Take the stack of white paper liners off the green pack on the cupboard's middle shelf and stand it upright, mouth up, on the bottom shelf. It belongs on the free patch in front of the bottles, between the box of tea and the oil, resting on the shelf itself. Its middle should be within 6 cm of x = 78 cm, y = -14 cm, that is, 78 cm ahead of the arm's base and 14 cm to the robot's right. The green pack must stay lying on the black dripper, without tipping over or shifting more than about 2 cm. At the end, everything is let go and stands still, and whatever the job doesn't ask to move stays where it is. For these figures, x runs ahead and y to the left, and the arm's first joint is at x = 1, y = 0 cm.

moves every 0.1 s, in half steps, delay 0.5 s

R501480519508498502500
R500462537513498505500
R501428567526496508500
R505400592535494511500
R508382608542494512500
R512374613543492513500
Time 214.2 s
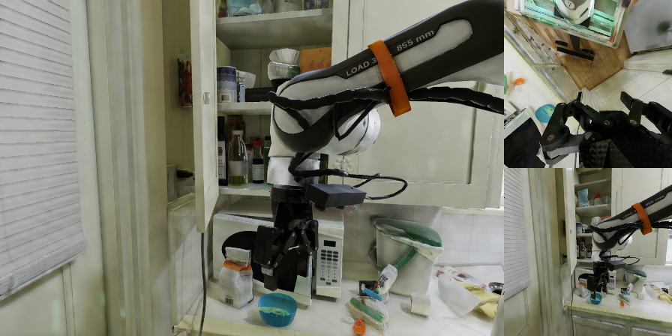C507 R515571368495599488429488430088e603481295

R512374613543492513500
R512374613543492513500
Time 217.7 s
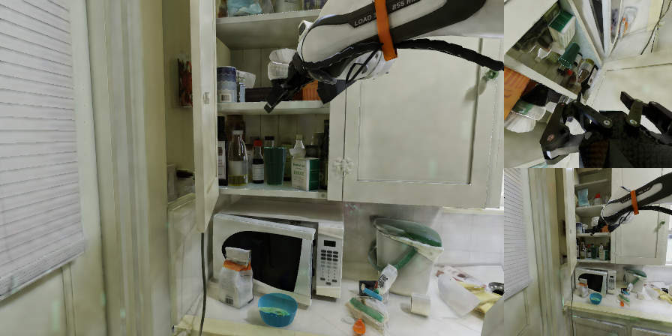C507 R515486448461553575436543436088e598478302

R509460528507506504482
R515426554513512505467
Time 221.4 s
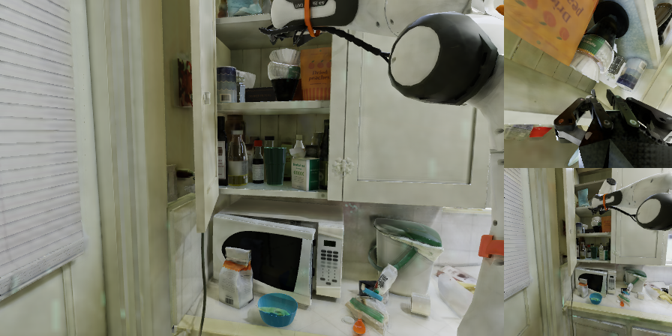C507 R520427499476523594419548468032e570481350

R487494536
R488494530
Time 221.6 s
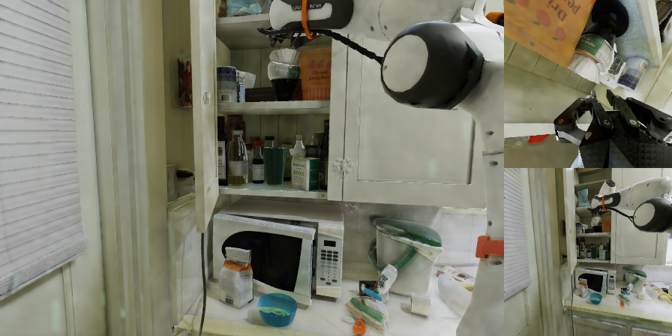C507 R519428502476524594418546467032e569482353

R488496525
R488498525
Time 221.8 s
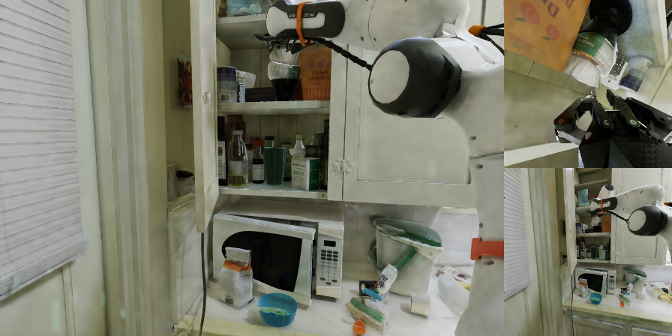C507 R518431509475523594416544467032e567486359

R489498519
R489498519
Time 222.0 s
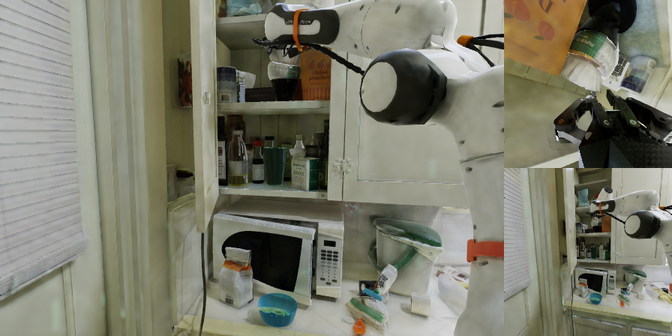C507 R517432511475523594416543467032e566488362

R487500518
R489500515
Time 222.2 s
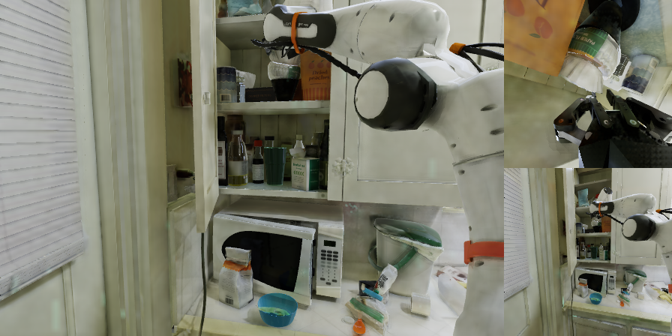C507 R517432513475523594416542467032e565490365

R490498510504498500468
R492496507503498499468
